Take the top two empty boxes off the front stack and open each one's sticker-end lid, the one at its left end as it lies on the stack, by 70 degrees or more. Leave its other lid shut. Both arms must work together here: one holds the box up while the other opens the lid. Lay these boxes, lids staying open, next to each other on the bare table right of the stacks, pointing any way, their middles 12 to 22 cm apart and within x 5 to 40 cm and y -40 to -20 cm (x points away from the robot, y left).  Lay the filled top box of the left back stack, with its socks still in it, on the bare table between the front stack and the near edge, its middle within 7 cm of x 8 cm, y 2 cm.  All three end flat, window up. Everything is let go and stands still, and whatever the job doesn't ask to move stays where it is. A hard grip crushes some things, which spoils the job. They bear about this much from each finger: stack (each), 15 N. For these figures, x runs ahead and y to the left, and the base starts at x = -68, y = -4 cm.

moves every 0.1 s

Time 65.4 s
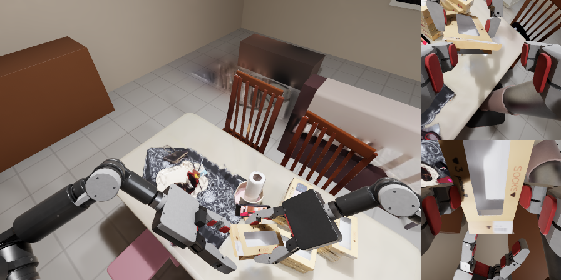C548 R540687302432572491513500401088e643604261 L517671292572565476496469405106e402611274 E500548

R500500500500500500505 L505487501
R500500500500500500505 L507487502
L504492506e509497504
L500498510e507496504
L499499511
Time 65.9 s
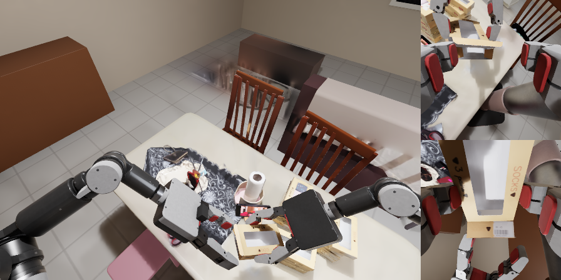C548 R540687302432572491513500401088e643604261 L518668295572565475496469405106e404609277 E500548

L498499510
L499499509
L500499508
L500499508
L499499507
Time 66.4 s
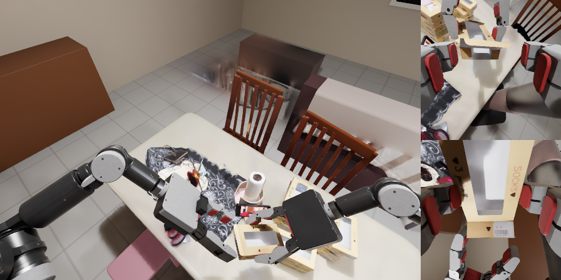C548 R540687302432572491513500401088e643604261 L517668299572565475496469405106e405607279 E500548

L499499506
L500500505
L494493507
L488486510
L494491507
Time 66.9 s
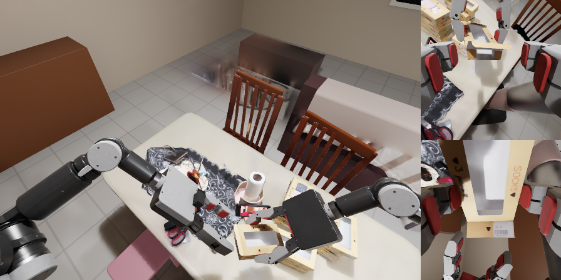C548 R540687302432572491513500401088e643604261 L515664303572565475496469405106e404605282 E500548

L499499502
hold
hold
R499500500e500501498
R497500502499503502500e499505493
R495499505498507504500e498509485
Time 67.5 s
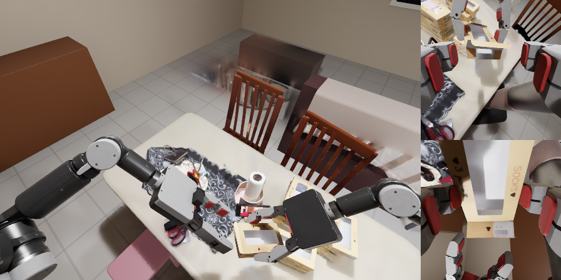C548 R540687303430571493510499400088e643605259 L515664303572565476496469405106e404604282 E500548

R495500507498510505500e497513478
R498502509497514506500e495515470
R504505509496516507500e494516463
R512509509495519506500e492515458
R524514510495522504505e491513451
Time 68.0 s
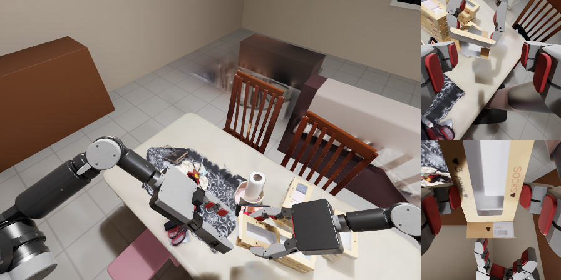C548 R543689308423563511480492402088e640612241 L515664303572565476496469405106e404604282 E500548

R536520504494524503505e489509446
R550527498492526501500e488504443
R563533488492526498500e486498441
R575536476491526495500e485491440
R588538462490526492500e484485440
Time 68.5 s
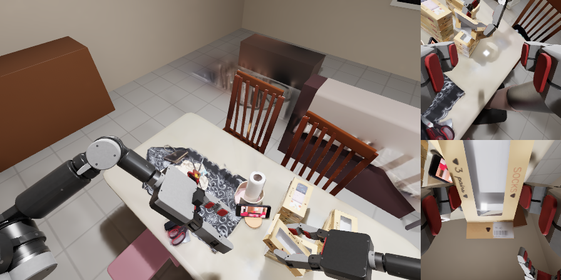C548 R576705304438569537436482425088e633612210 L515664303572565476496469405106e404604282 E500548

R595535451490525489500e483479442
R598529439490523487500e483474447
R597520433490520486500e483471453
R591513426490518486500e484469460
R584504428491515486500e485469466
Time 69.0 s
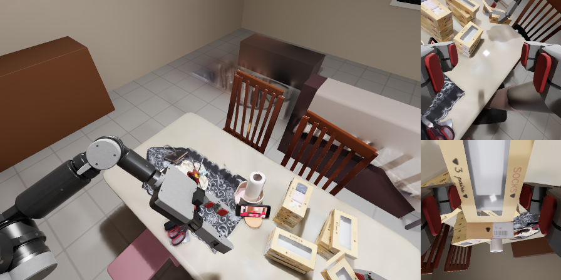C548 R627716271473587542409492458089e625598185 L515664303572565475496469405106e404604282 E500548

R572497432491512487500e487472473
R559493444493509489500e489477480
R541493459495506492500e493483487
R524494476497503495500e496490493
R508498490e499497498
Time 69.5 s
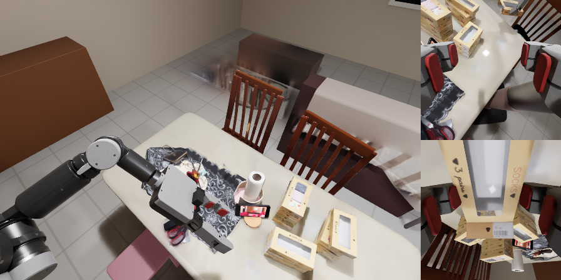C548 R650713250492593536405504470089e620589176 L515664303572565476496469405106e404604282 E500549

R501500498
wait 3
R501502500e501502502
R504509501e502507505
R506518503500501500500e503513509
R508525506e503518513
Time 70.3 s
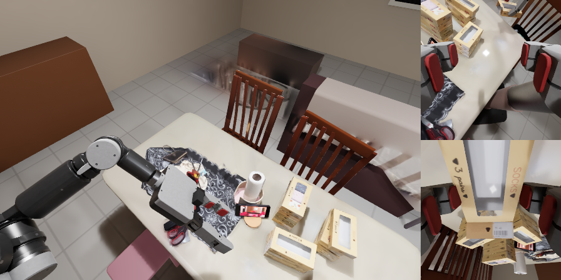C548 R652718250492593536404503471089e621592179 L515664303572565476496469405106e404604282 E500548

R509531508501501500500e504523518
R508536509e504525522
R506539509501501501500e504526525
R504539513e505525528
R503536514e504523529
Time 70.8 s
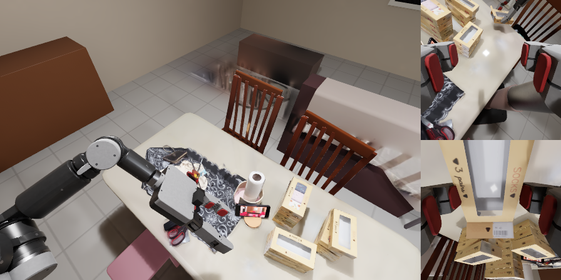C548 R655739255492593537404503472089e623605192 L515664303572565476496469405106e404604282 E500548

R501534513e503521530
R498531511499500500500e503517528
R497526512e504514526
R497520511499499500500e503511523
R497515506e502507517
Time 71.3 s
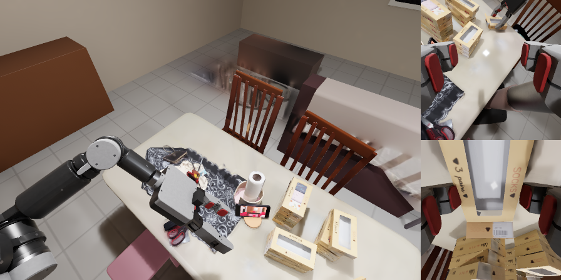C548 R654753261492593536404503471089e624613205 L515664303572565476496469405106e404604282 E500548

R498508505e502504510
R499502502e501501504
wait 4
R500501500
R500502500
R500502500
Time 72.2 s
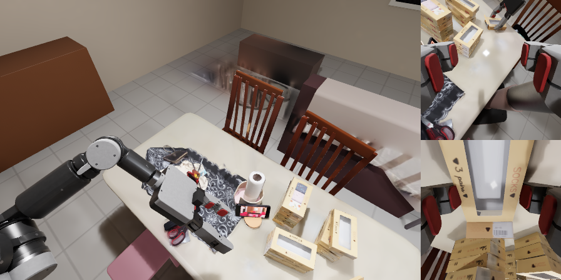C548 R654755261492593536404503471089e625614208 L515664303572565476496469405106e404604282 E500548

R500502500500499500500
R500503500
R500503500
R500502501
R500500500
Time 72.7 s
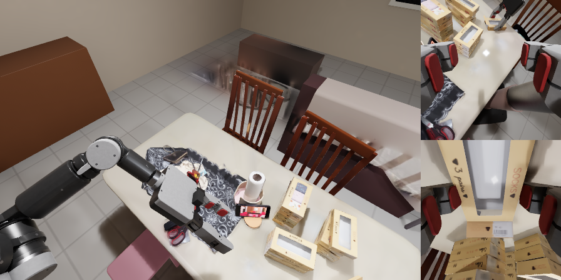C548 R654756261492593536404503471089e626614209 L515664303572565476496469405106e404604282 E500548

R500500500
hold
R500499500
R500498500
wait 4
R500500500500500500523
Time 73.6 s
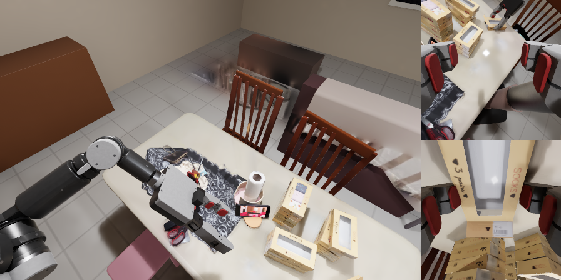C548 R654756262492593536405503470095e626614209 L515664303572565476496469405106e404604282 E500548

R500500500500500500523
R500500500500500500506
hold
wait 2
R500491500
R500483500
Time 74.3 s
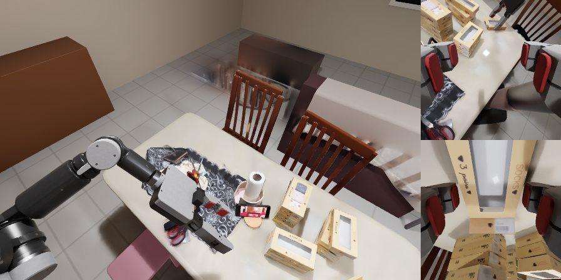C548 R655753262492593536405504470106e625614207 L515664303572565476496469405106e404604282 E500548

R499480500
R499480498
R498486502
R496492504
R483484509
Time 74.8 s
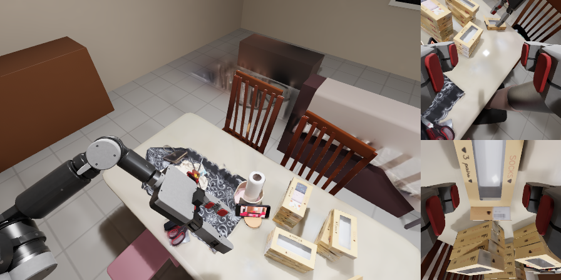C548 R653744263492593536405504470106e620612200 L515664303572565476496469405106e404604282 E500548

R472474515
R470470518
R468470518
R470473515
R471473517
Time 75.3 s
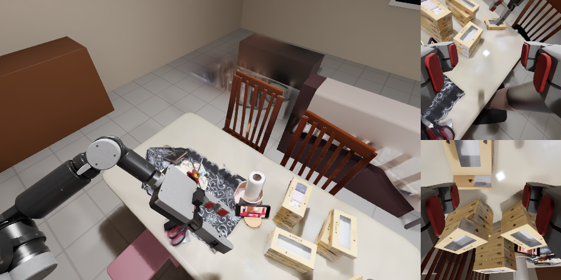C548 R637729271493593536405504470106e604612195 L515664303572565476496469405106e404604282 E500548

R476477515
R479479514
R488489506
R496497502
hold
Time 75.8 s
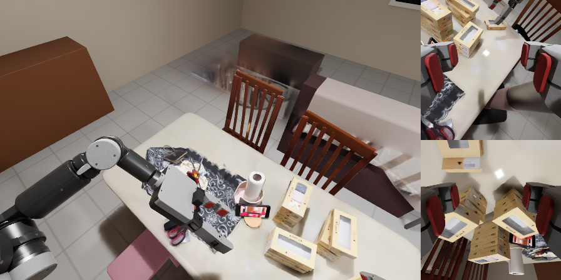C548 R629722275492593536405504471106e596613196 L515664303572565476496469405106e404604282 E500548

hold
R497502502500498500500e501501501
R487505505499493499500e501502502
R475509510499487498500e500503504
R464511516500482497500e500505505
R455510521501478496500e499506507
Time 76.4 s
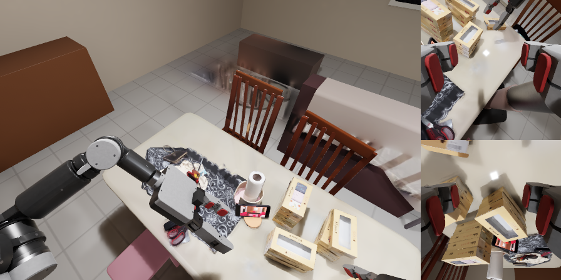C548 R617727280488594533414507449106e597615198 L515664303572565476496469405106e404604282 E500548

R448507526503474496500e499507508
R447502529504473495500e499507509
R445497531506474494500e498507509
R447493531507476495500e496505508
R452491528507479496500e497505508
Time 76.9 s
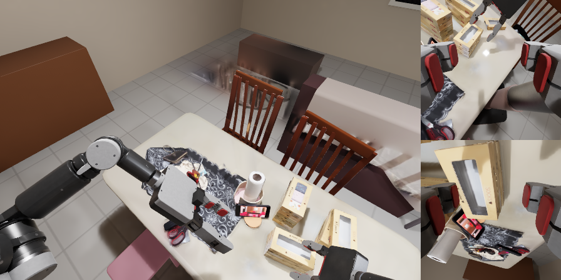C548 R590726296482592535448521417106e596618202 L515664303572565476496469405106e404604282 E500548

R464491522506485497500e498503505
R478493513504491498500e498502503
R493497504502497499500e499500500
R498499500
hold
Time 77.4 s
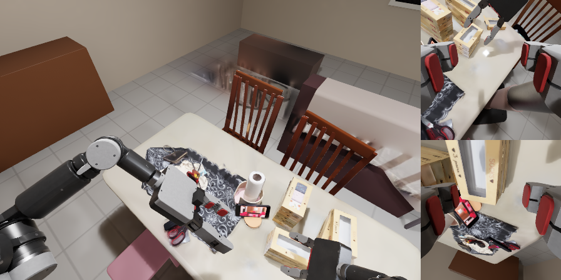C548 R582724301480591537458527413106e595619203 L515664303572565476496469405106e404604282 E500548

hold
hold
R499504503499499500500e503503506
R500513511e508507516
R504520520499499501500e513510526
R508523523498499501500e516511533
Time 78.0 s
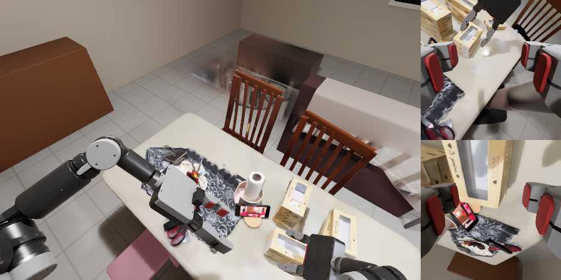C548 R581730306478591535459524412106e598621210 L515664303572565476496469405106e404604282 E500548

R513519523498500500500e515509532
R511512516e510505522
R505504507e504502509
hold
hold
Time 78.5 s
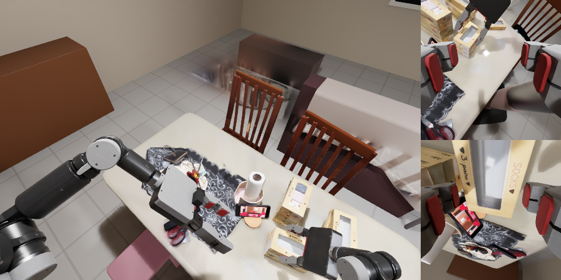C548 R585734312478591534459523412106e602624219 L515664303572565476496469405106e404604282 E500548

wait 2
R501502500497500502500
R501503501495500503500
R503502503496500502500
R503502503497500501500
R503502502497499501500
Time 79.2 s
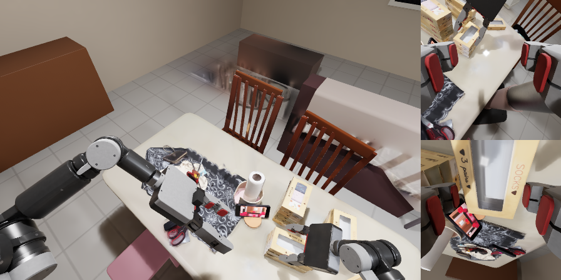C548 R585735313475593528458516410106e606624225 L515664303572565476496469405106e404604282 E500548

R502501502497499502500
R502501502497500501500
R502502502498500501500
hold
R501501501498500501500
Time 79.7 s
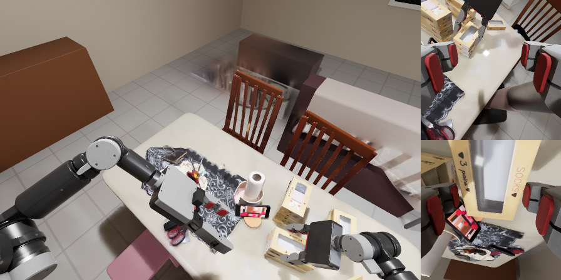C548 R586736313472593523458510410106e609624230 L515664303572565476496469405106e404604282 E500548

R500502501496500501500
R501501502497500501500
R500501502497500502500
R500502501497500501500
R501502502497500501500
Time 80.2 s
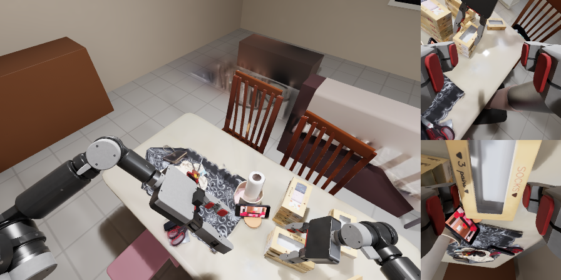C548 R586738313470594518458504409106e611624237 L515664303572565476496469405106e404604282 E500548

R500502501497500502500
R501501502498500501500
hold
hold
hold
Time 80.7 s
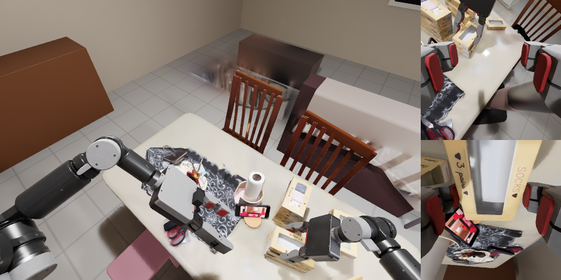C548 R586738314469594515458501409106e612623240 L515664303572565476496469405106e404604282 E500548

hold
R500500500500500500495
R500500500500500500495
R500500500500500500496
R499500500500500500494
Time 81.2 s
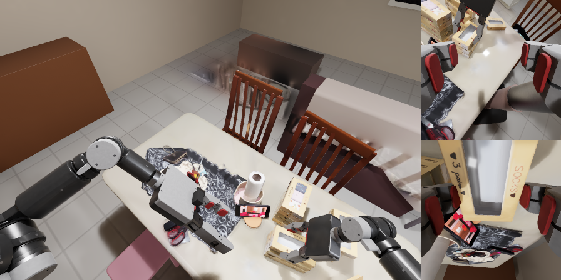C548 R586738314469594515458501409095e613624240 L515664303572565476496469405106e404604282 E500548

R500500500500500500509
hold
R500500500500500500505
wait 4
R500491500
R500483500
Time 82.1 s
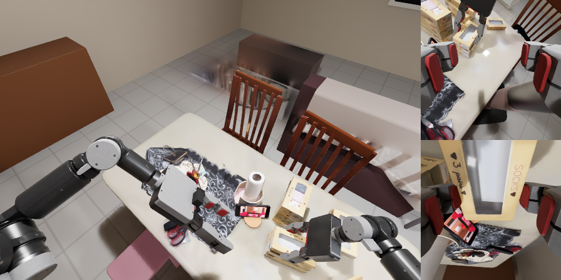C548 R586736313468594514458500409094e613624240 L515664303572565476496469405106e404604282 E500548

R491479498500497502500
R483476496500494505500
R490486498501496503500
R499497501
hold
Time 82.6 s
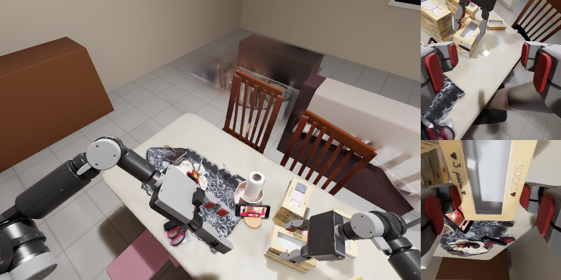C548 R582729312464592513463499407094e614623239 L515664303572565476496469405106e404604282 E500548

hold
hold
R487488497500496503496
R474475495501492506500
R471471495501490508509
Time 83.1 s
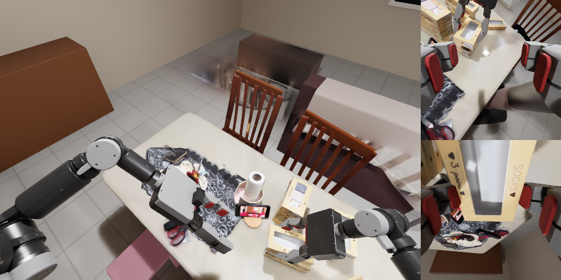C548 R575722310458590511470497405087e615623239 L515664303572565476496469405106e404604282 E500548

R471470494501490508507
R470468495502490507500
R469468494502489508500
R470469494502489508505
R470469495501490508505
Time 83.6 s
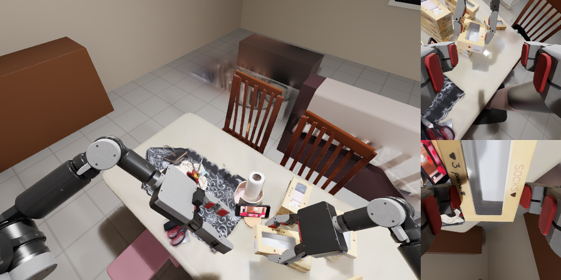C548 R558705306443582503491497401088e617622243 L515664303572565476496469405106e404604282 E500548

R471470495501491507505
R472471496502491507500
R473473496502491507500
R475475496501492506500
R479478496501493506500
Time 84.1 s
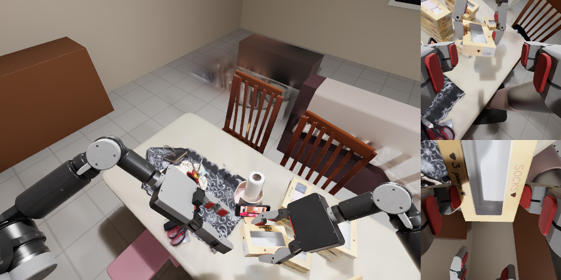C548 R544691303434575494507499400088e617621249 L515664303572565476496469405106e404604282 E500548

R481480497501493505500
R490489498500496502500
R497497501
hold
hold
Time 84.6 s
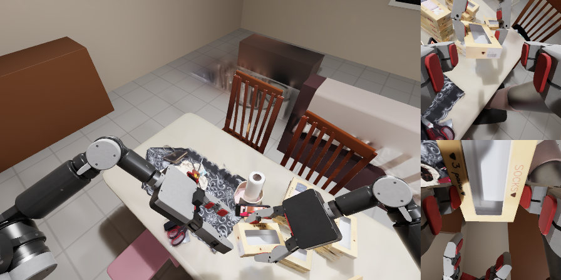C548 R540687303432572491513500401088e616620252 L515664303572565476496469405106e404605281 E500548

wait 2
L497515497e498505495
L492543491502501500500e495515484
L490548488e494517482
L494524492e497508491
L499505497
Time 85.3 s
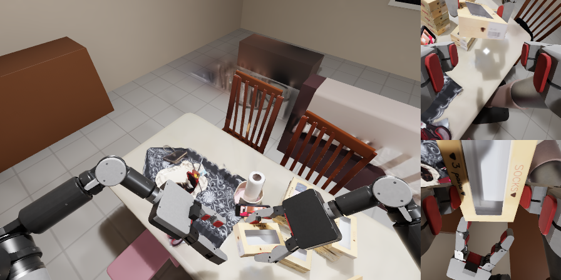C548 R540686303432572491513500401088e616620252 L512679299571566476495470405106e403609277 E500548

hold
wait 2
L505501502
L511502504
L513501504
L513501504
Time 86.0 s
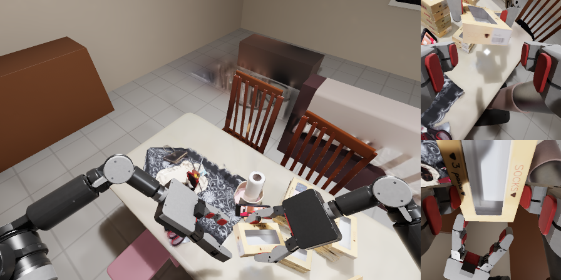C548 R540686303432572491513500401088e616620252 L516679301572565476496470405106e406608278 E500548

L508501502
L508502501
L511504501
L510503500
L508503498
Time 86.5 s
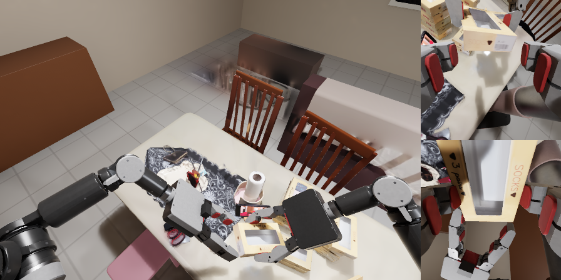C548 R540686303432572491513500401088e616620252 L521681302572565476496470405106e411607279 E500548

L507502496
L504501491
L503500487
L503500486
L502501485
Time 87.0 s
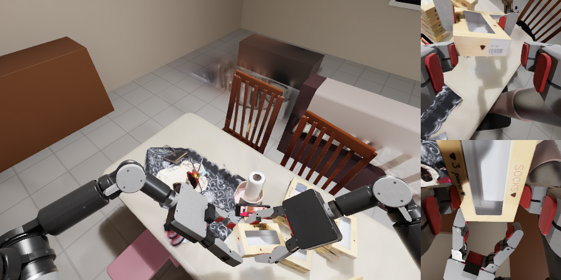C548 R540687302432573490514499401088e616620252 L523681298572566477496471404106e410609276 E500548

L502501486
L497498491
L493496496
R501500500500501500505 L491494498
R501500500500501500505 L489491498
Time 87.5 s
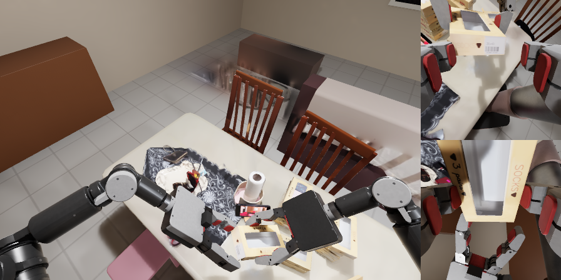C548 R540687301432572490514499401088e616620252 L520679295572566477496471404106e407612274 E500548

R500500500500500500505 L491490498
R500500500500500500505 L493489499
L495487499
L497487499
L501486499
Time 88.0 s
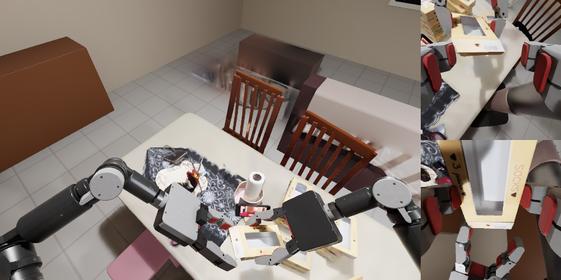C548 R540687301432572490514499401088e616621252 L518672294572566477496471404106e404611274 E500548

L502487500
L505487500
L507488500
R500500500500500500505 L504492505
L500497509
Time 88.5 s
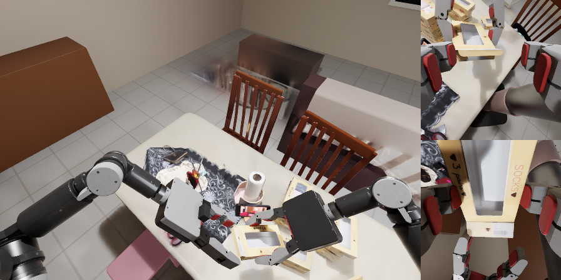C548 R540687301432573490513499401088e616620252 L519667295572566477495471404106e405610276 E500548

L499499510e505497503
L499499509
L500498508
L499499508
L499499507
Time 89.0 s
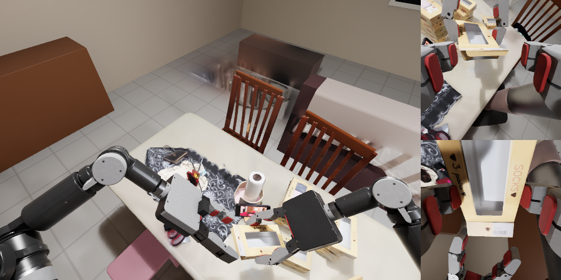C548 R540687301432573490513499401088e616620252 L519667299571566476495470405106e406608278 E500548

L500499506
L500499505
L494493507
L489487510
L494491507
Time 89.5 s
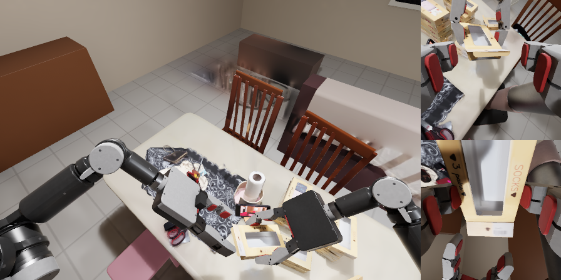C548 R540687301432573490513499401088e616621252 L517664302572566476495470405106e406605281 E500548

L498498502
hold
hold
hold
R499501502499503501500e499501496
R500507507498511503500e495505484
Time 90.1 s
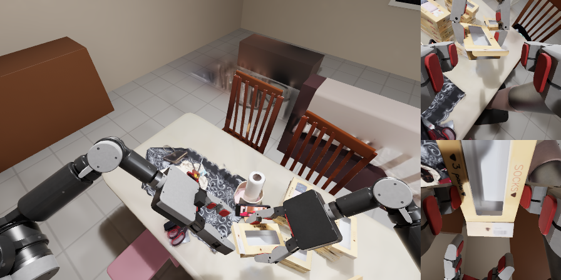C548 R540688303431572493509499400088e615621249 L516664303572566476495471405106e406605281 E500548

R504515512496520504500e490508468
R516526513493528504500e486508455
R536539509492536502500e483506443
R560551497490540498500e480500434
R585560476488542494500e478492433
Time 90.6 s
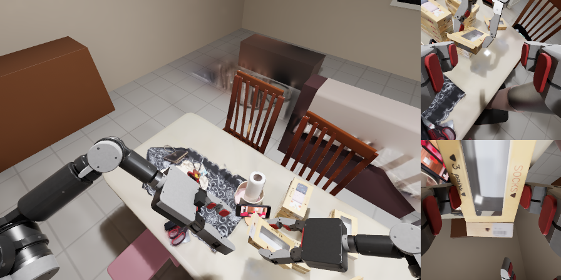C548 R561707307436572528449487415088e607623223 L516663303572566476495471405106e406605281 E500548

R605562451487541489500e476484433
R617556426486538485500e477478439
R615542410486532483500e478474448
R601526409487525483500e481474458
R579513420490518486500e485478469
